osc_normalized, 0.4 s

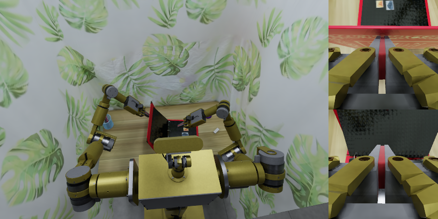R 423 -81 209, 7 70 -71, 99 -11 0, 0. L 516 138 231, -8 -61 -79, -99 13 0, 0. Camera -193 46 1306, 57 -2 -82, -7 -100 -3

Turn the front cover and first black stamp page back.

[-0.001, -0.003, 0.041, -0.024, 0.013, 0.018, 1.00, -0.017, -0.109, 0.013, -0.035, 0.006, 0.003, 1.00]
